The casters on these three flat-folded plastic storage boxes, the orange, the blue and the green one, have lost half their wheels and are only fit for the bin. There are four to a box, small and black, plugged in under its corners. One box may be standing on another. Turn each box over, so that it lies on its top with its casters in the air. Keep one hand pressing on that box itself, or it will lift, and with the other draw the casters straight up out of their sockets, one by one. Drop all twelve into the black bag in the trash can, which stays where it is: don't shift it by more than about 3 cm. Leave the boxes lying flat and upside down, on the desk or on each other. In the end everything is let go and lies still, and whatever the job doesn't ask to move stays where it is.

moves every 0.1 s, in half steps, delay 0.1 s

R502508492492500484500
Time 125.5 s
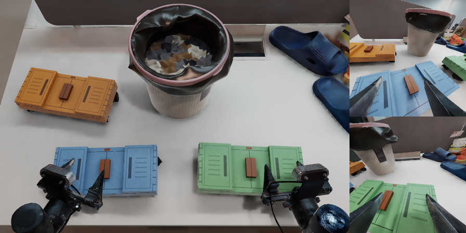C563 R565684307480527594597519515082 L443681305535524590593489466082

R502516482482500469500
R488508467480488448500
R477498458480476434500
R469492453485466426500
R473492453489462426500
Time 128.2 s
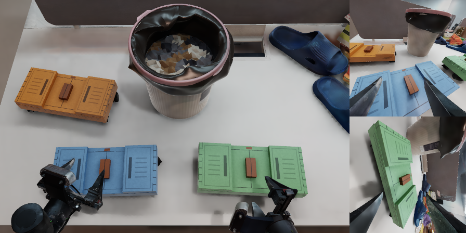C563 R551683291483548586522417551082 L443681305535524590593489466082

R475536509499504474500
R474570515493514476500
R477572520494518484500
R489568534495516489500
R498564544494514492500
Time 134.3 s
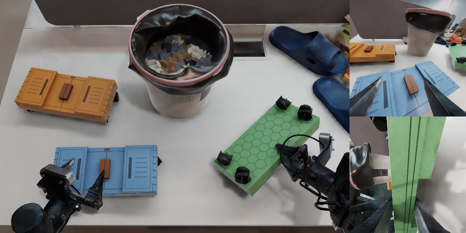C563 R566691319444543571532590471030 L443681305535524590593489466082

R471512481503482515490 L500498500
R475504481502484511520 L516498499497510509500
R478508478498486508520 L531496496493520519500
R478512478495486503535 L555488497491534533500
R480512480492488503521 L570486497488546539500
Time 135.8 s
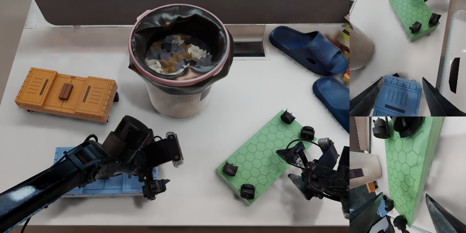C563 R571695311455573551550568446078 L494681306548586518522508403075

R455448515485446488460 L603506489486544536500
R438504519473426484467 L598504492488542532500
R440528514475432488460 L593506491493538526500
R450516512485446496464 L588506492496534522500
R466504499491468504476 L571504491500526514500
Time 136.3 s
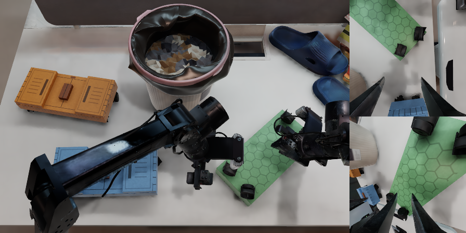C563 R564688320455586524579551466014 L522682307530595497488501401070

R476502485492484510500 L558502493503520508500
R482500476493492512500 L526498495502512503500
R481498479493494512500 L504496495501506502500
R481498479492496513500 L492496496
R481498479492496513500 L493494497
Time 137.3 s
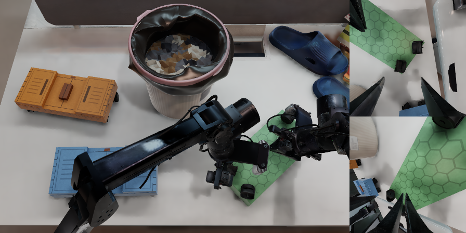C563 R561689319451585517581552472000 L532683306525597495476501403070

hold
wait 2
R506514508503502501500 L520502501493512483500
R512528518504504499500 L539506501486522468500
R517546518503506501500 L544528509486532461500
R519556514500506500500 L534550518491536461500
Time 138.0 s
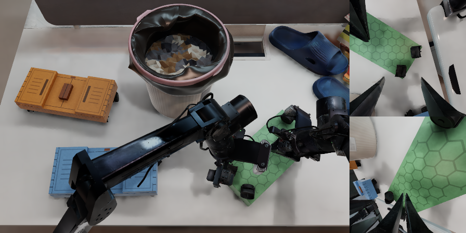C563 R562692320450585518580553472000 L535684306535593488468500405070

R513546506 L519568514494524477500
R507530503499502498500 L514572503497512488500
R508522494497502495500 L509558492498506497500
R514524488492502491500 L504548492
R521534474486502486500 L503530493497502499460
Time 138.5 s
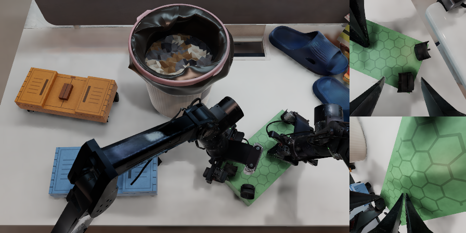C563 R564700320451585517580552469000 L537696309544588480457501410070

R526544463478504481500 L503520493496502501460
R533554449472504476500 L504510495496502498460
R542566436466502470500 L504506495496502498463
R542564441468502471500 L504502495497500499472
R543560442468502471500 L504500495497500499472
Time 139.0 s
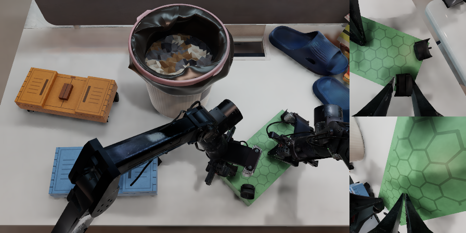C563 R564700319451586517580552468000 L537698308544588480456501410028

R543560442468502471500 L502496496496500501472
R542560444470502469500 L501492494
R543560442469502468500 L501482494
R543560442469504468500 L501472494
R543560442469504468500 L501466494
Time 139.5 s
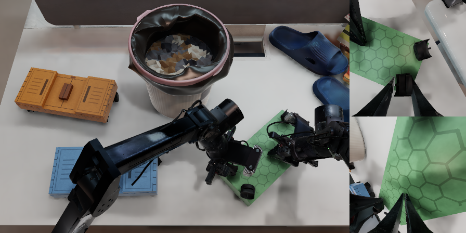C563 R564700319450585517579552468000 L537697308543588479456500410028

R543560442469502468500 L501464494
R543560442469502468500 L500466493
R543560442469502468500 L499470491
R543560442469502468500 L501454497498500497490
R543560442469502468500 L503434505500498493490
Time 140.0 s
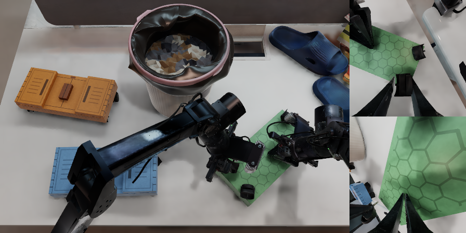C563 R564700319450585517579552468000 L536690308543588479456500410028

R543560442469502468500 L497404528506490484490
R544560444469502468500 L490384547511484476490
R543560442469502468500 L483368562512476468490
R543560442469502468500 L479364567513472465490
R543560442469502468500 L479364569508466461490
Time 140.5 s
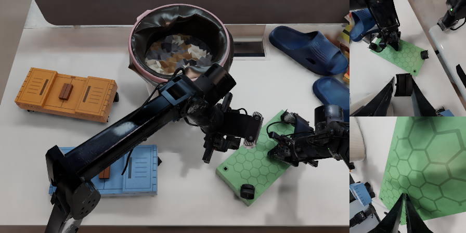C563 R564700319450585517579552468000 L534665318557582493468515406028

R543560442469502468500 L483364569504464459490
R543560442469504468500 L481370580496458455490
R543560442469502468500 L477376588492454452490
R544560444469502468500 L462408605486448457490
R543560442469502468500 L450432617481446460490
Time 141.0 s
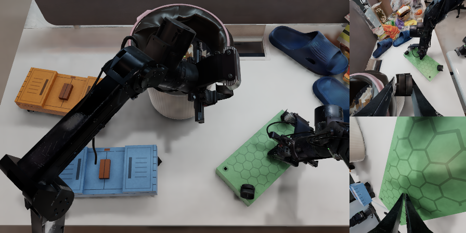C563 R564700319450585517579552468000 L526636337578561518507520402028

R543560442469502468500 L440474624477446469490
R543560442469502468500 L434502625477448477490
R543560442469502468500 L449524601481460486490
R543560442469502468500 L463532575484470491490
R544560444469502468500 L487514538491486494540
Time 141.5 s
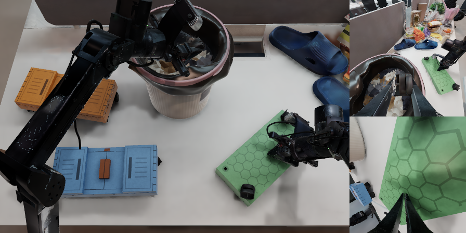C563 R564700319450585517579552468000 L511633362575552541547502412028

R543560442469502468500 L498502518498494497540
R543560442469502468500 L504500507501500497536
R544560444469504468500 L505504504501500497515
R544560444469504468500 L505504504
R543560442469502468500 L503500505
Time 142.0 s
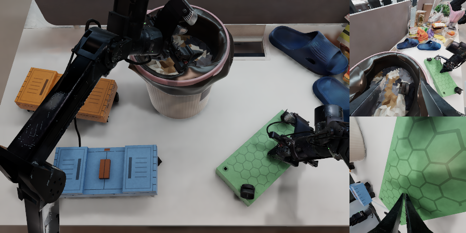C563 R564700319450585517579552468000 L509635365574552542550499414069

R543560442469502468500 L505496504
R543560442471502467500 L504498502
R543560442469502468500 L503500501
R543560442469502468500
R543560442469502468500
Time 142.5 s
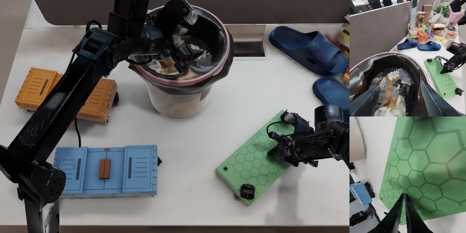C563 R564700319450585517579552468000 L510634366575551543550499414069

R543560442469502468500
R543560442469502468500
R543560442469502468500
R543560442469502468500
R543560442469502468500 L513508470503506515500
R543560442469502468500 L524516438503512529500
R543560442469502468500 L553520388510530544500
R543560442469502468500 L568520361518542553500
R543560442469502468500 L571546350512546554500
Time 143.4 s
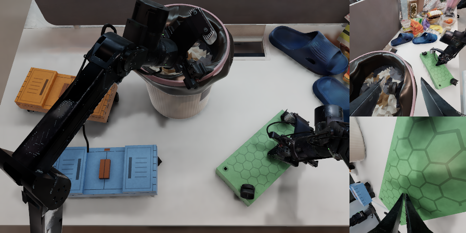C563 R564700319450585517579552468000 L518636352570562536538510408069

R543560442469502468500 L563572353503544555500
R543560442469502468500 L551608370490536554500
R543560442469502468500 L549624379483530554500
R543560442469502468500 L550630383480524549500
R543560442469504468500 L551630382479520548500
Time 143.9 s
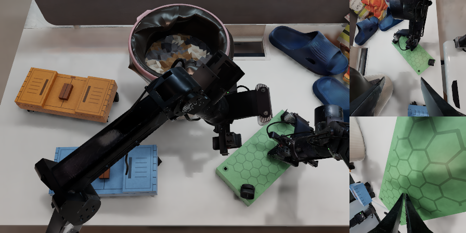C563 R564700319450585517579552468000 L535653318551585513500515401069

R543560442469504468500 L555626387482516538500
R543560442469502468500 L557628390486512533500
R543560442469502468500 L536626428493508522500
R543560442469502468500 L516626463496504515500
R543560442469502468500 L501600497500498507500
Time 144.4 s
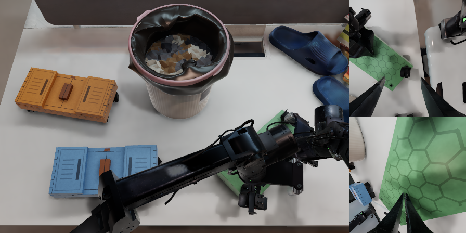C563 R564700319450585517579552468000 L548684292528596496483501401069

R543560442469502468500 L499568510
R543560442469502468500 L494546506503498501460
R544560444469502468500 L494534502501500502460
R543560442469502468500 L491520501501500504460
R543560442469502468500 L492508503501500504464
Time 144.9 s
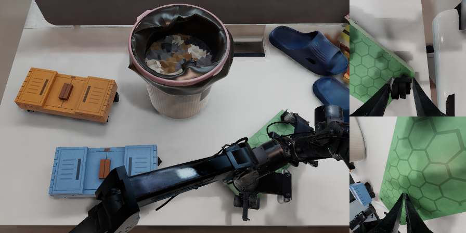C563 R564700319450585517579552468000 L547699292526597496485500401032

R543560442469504468500 L492500503502500503472
R543560442469504468500 L492498503501500502472
R543560442469502468500 L492494503501498504472
R544560444469502468500 L492490503
R543560442469502468500 L489480502
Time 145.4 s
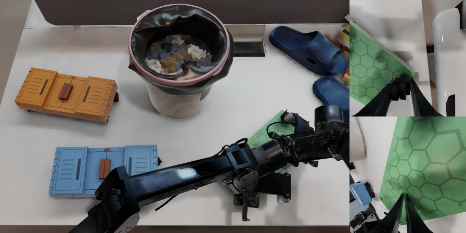C563 R564700319450585517579552468000 L547699292525597496485500401028

R543560442469502468500 L488472501
R543560442469502468500 L488464501
R544560444469502468500 L488458501
R546560443469502468500 L487454499
R546560443469502468500 L486464497499500506490
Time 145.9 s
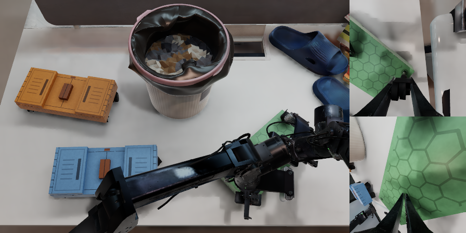C563 R564700319450585517579552468000 L547693293526597497485501401028

R544560444469502468500 L484450508497496502490
R543560442469502468500 L484432520496492498490
R544560444471502467500 L461416557492476488490
R546560443471502467500 L439404586492462481490
R546560443469502468500 L421390605492452474490
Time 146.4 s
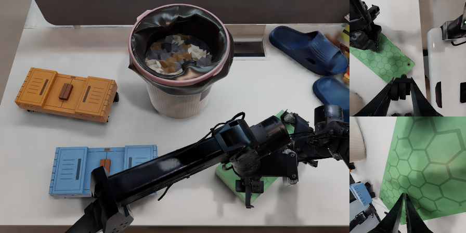C563 R564700319450585517579552468000 L544676299533594497494499400028

R546560443469502468500 L423378604495450467490
R544560444469502468500 L427376592497454463490
R543560442469502468500 L429376588498456461490
R544560444471502467500 L428374591503456457490
R546560443471502467500 L427374596507454457490
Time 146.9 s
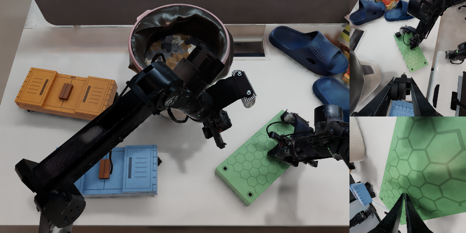C563 R564700319450585517579552468000 L525646324557581514532494405028

R546560443469502468500 L418400612514446467490
R546560443469502468500 L408426629515438476490
R544560444469502468500 L398478642513430491490
R543560442469502468500 L393516646511426502490
R544560444471502467500 L413538618507438507490
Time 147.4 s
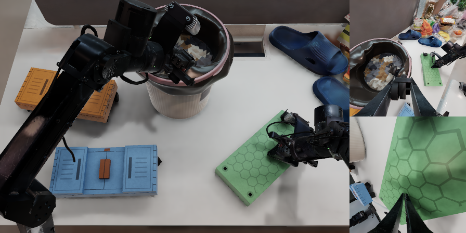C563 R564700319450585517579552468000 L503629352557565550570494429028

R546560443471502467500 L432542593506452508490
R546560443469502468500 L465530552502474506540
R544560444469502468500 L482514524501488504540
R544560444469502468500 L496504508501496502536
R546560443471502467500 L497504507501496502516
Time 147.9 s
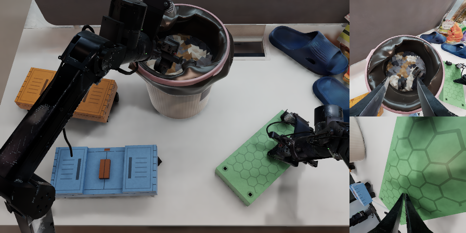C563 R564700319450585517579552468000 L492634365539565565586499449060

R544560444471502467500 L496504505
R544560444469502468500 L496506505
R546560443469502468500 L498504504
R546560443469502468500 L499504503
R544560444471502467500 L498504501
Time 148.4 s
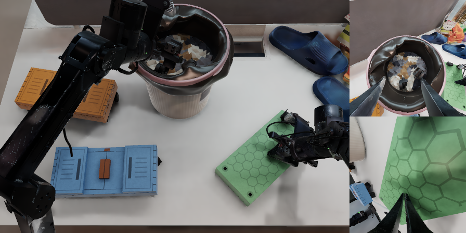C563 R564700319450585517579552468000 L492634366538565566587499450069

R543560442471502467500
R546560443469502468500
R546560443469502468500
R544560444469502468500
R543560442469502468500
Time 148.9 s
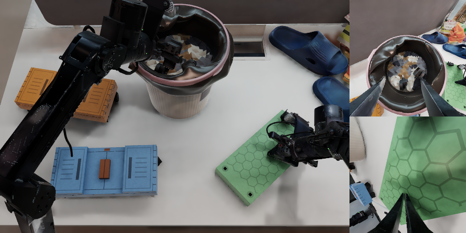C563 R564700319450585517579552468000 L492635366538565566587500450069

R544560444469502468500
R546560443469502468500
R530540466483502478500 L526498481503508501500
R515518490495502489500 L551494461504514502500
R507504500498500494500 L598488428509528506487
R500488507500500500500 L623482406516538509487
R515468512491506489514 L635492396518544509479
R529448519483514478510 L634502399518544509486
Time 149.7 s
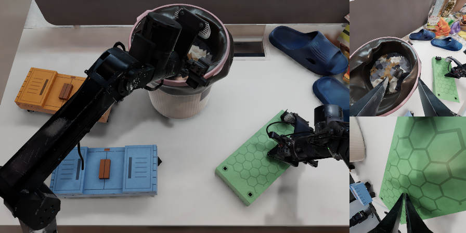C563 R564699320451586516579552467002 L512635352547564561576506435054

R550444546469530461524 L626536411512538507480
R561450567457544454516 L624568420504532507486
R565454579460552450528 L613610439493524507480
R566456574462556451519 L605624449488518503486
R554488577481552460528 L598630459486512500482
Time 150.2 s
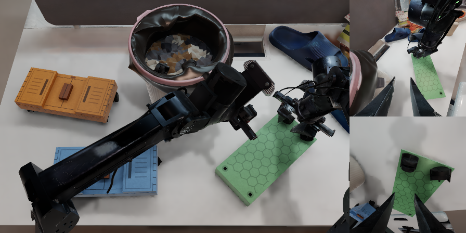C563 R574685337481598505578518440039 L541650332559565548554512417023

R540520582496546469519 L597630462484510498489
R523554549499528481517 L588634463483508497487
R516570516499514488508 L579640464485506496493
R509566496496506493500 L554626473489504498500
R509556499498502494500 L533610481492504498500
